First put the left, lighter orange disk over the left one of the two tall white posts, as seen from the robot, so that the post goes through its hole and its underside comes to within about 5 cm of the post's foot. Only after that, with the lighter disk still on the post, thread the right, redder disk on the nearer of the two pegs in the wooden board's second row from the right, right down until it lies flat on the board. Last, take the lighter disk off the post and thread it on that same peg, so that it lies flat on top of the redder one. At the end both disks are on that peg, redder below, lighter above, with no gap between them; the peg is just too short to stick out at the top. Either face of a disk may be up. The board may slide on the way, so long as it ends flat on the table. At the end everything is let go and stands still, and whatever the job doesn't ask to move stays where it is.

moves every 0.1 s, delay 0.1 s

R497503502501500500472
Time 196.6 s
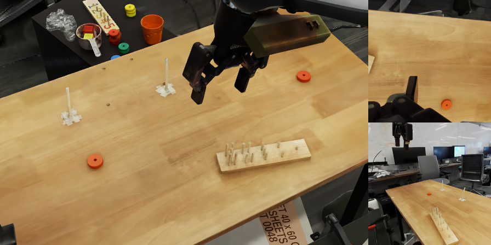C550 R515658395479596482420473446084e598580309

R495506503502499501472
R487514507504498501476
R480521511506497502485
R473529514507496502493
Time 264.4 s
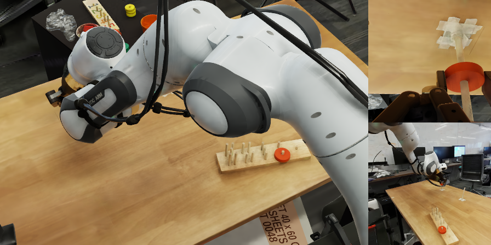C550 R432736469461584537422491438036e526624379

R501495500
R501495500
R501494500
R501494500
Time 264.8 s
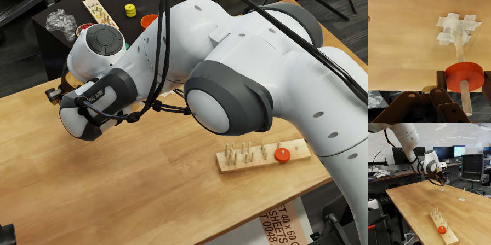C550 R432734469461584537422491438036e526623378

R501493500
R501493500
R501493500
R501492500
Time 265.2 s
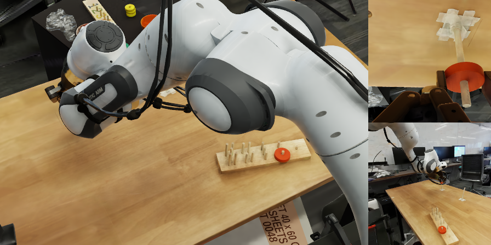C550 R432732469461584537422491438036e527622378

R501492500
R501491500
R501490500
R501489500
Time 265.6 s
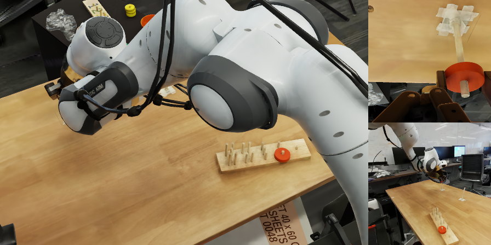C550 R432730469461584537422491438036e527620378

R501488500
R501487500
R501486500
R501485500
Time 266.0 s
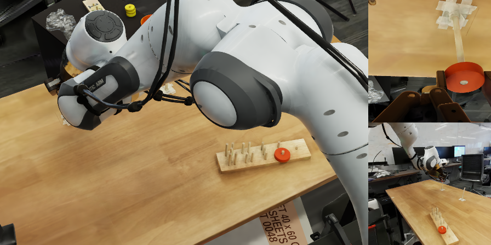C550 R432727469461584537422491438036e528618377

R501484501
R501488500
R501493500
R501498500
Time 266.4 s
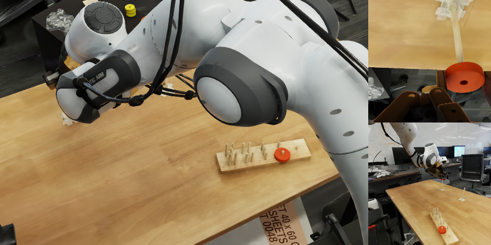C550 R432722470461584537422491438036e529616376

hold
hold
hold
hold
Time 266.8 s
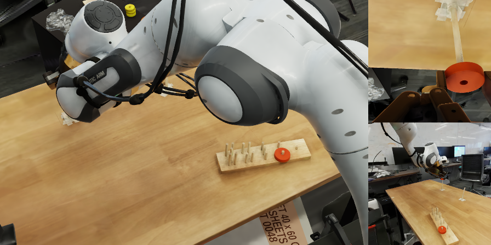C550 R433722469462585536422491438036e530615376

R499499502
R498499502
R498499502
R498499502
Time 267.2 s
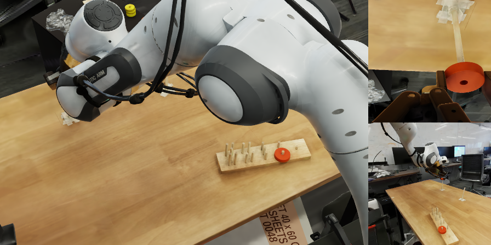C550 R433722469462585536422491438036e530615376

R498500502
R498500502
R498501502
R499501501
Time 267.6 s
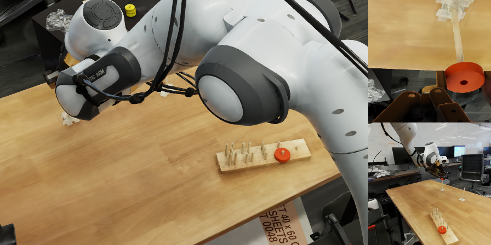C550 R433722469462585536422491438036e530615376

R499502501
R499502501
R499502501
R500498501
R500493501
R507487500500501500490
R514482498
R529485492498503500490
R542490485497504500490
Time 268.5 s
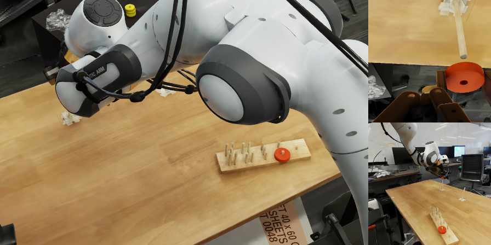C550 R433719471462585537421492439036e530614376

R542494482497504500490
R547496479497504501490
R549497477498504501490
R553497474498505502490
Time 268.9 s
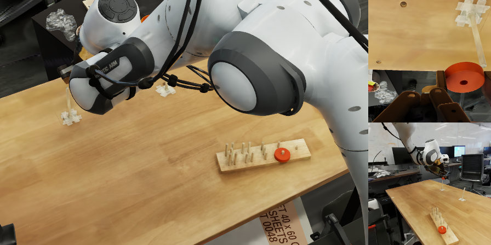C550 R443719470465586536419492441036e534609374

R543496476498504502490
R544495475498504502490
R545495475497504503490
R550495474497505503490
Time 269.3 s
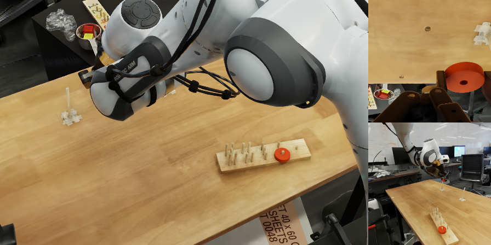C550 R455720466467587537417492445036e539603373

R542495477498504503490
R544494477499504502490
R545494475499504502490
R549495473498505502490
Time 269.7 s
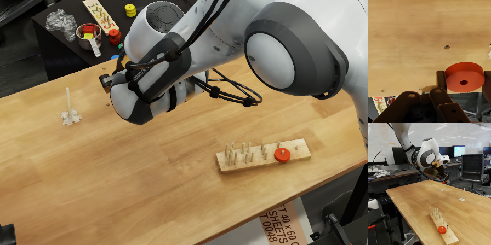C550 R467721463468588536415490448036e545598372

R541494477498504503490
R543493477499504502490
R545493477499505502490
R550494476499505502490
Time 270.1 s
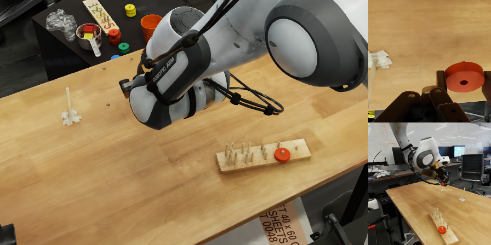C550 R478722459469588535413489452036e550594371

R541493478500504502490
R543493478500504501490
R545493478501505501490
R549493476501506500490
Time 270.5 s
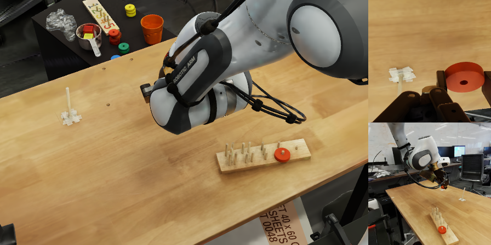C550 R490723456470589535411488456036e556591370

R541493479501505500490
R543492479501505500490
R544492479501505499490
R550493479502506499490
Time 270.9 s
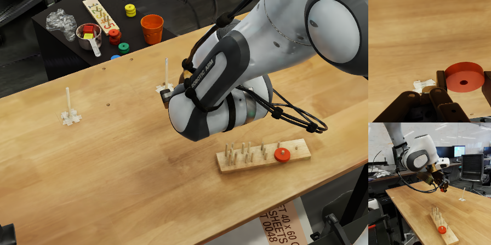C550 R501724452473589536409488460036e560588367

R541493481502505499490
R544493481502505499490
R546493481502505498490
R552493480503506498490
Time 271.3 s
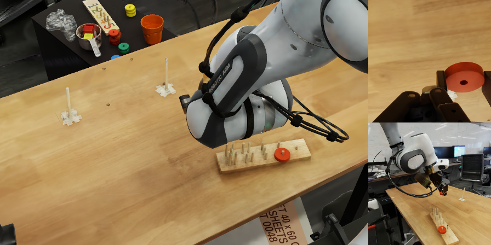C550 R512725449476590536407490464036e564586365

R542492482503505498490
R544492481503505498490
R545493481503505498490
R550493480503506498490
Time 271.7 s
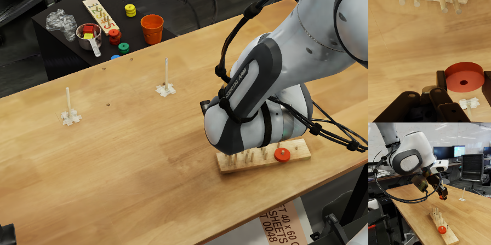C550 R524725445480591538405493468036e567584362

R540493484503505498490
R542493484503505498490
R544494483503505498490
R545495482503505498490
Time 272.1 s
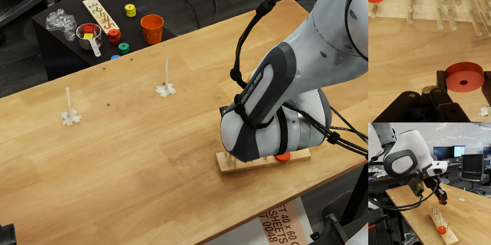C550 R535726442484591539404495473036e570582360

R548496482503504498490
R545497483503503498490
R541496484503503498490
R532495486503503499490
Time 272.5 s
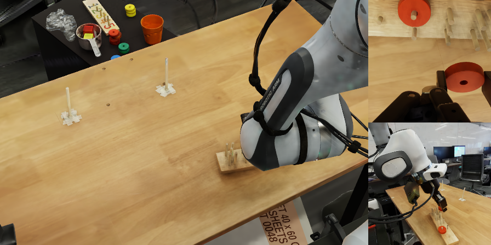C550 R547728439488591539403498476036e572581359

R525496488503502500490
R520496489503501500490
R519497490503501501490
R516497491503502501490
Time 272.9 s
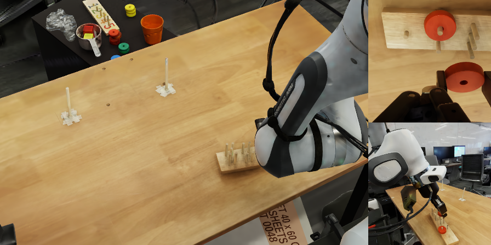C550 R554729436490591540403500477036e574581359

R513497492502502502490
R510497492502502502490
R508499493502502502490
R508501494502503502490
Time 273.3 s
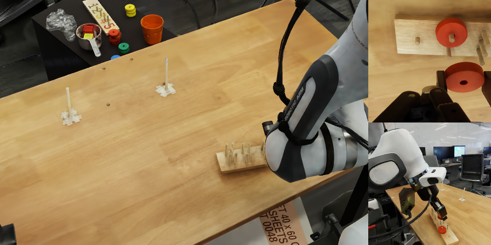C550 R557730435490591540403500476036e576581360

R506502494502503502490
R504501495502503502490
R503500495502502502490
R502499496502502502490
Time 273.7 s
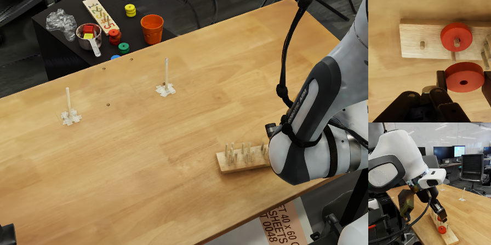C550 R559731435490591540403500476036e576582361

R502497496502503502490
R502497496502503502490
R502497496502503502490
R502497496502502501490
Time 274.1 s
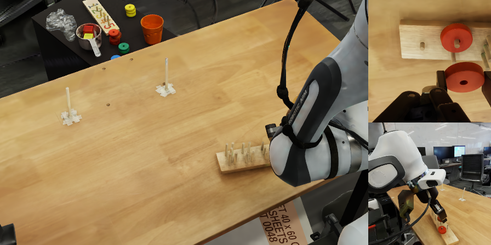C550 R559731435490591540403500477036e576582361

R501498497
R500498498
hold
hold
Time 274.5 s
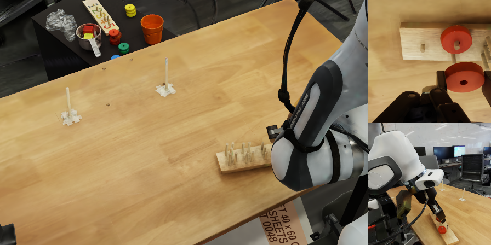C550 R559731434490590542402499478036e576582361

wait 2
R499500502
R499501503
R498505505
R498508506
R497511507
R497514508
R497516508
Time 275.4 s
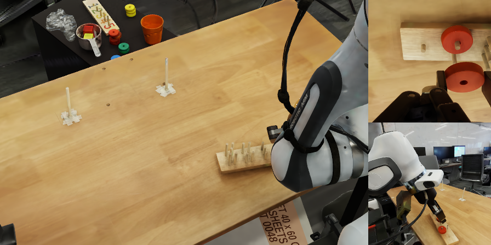C550 R559731434490590542402499479036e576582362

R497516508
R497517507
R497516507
R497516507
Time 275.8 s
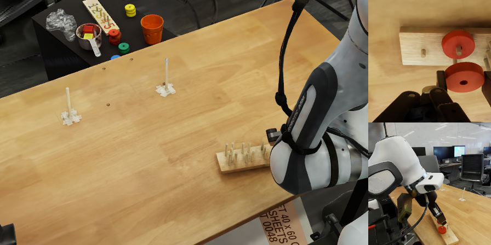C550 R559734434490590542402499478036e575584366

R497515507
R497515507
R497515506
R497514506
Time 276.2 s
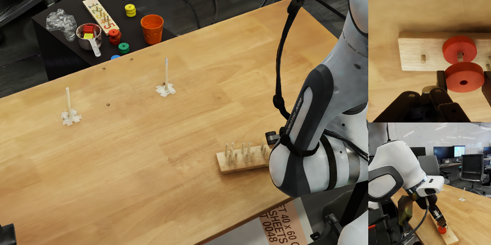C550 R559737434490590542402499478036e574586370

R497514506
R497513506
R497513506
R497513506
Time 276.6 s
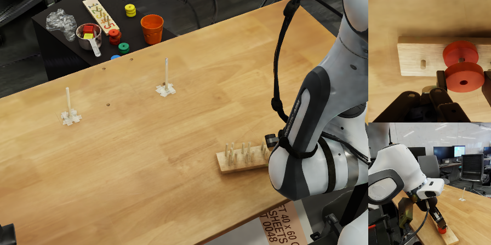C550 R559739434490590542402499478036e574588373

R497513506
R497513506
R497512506
R497511506
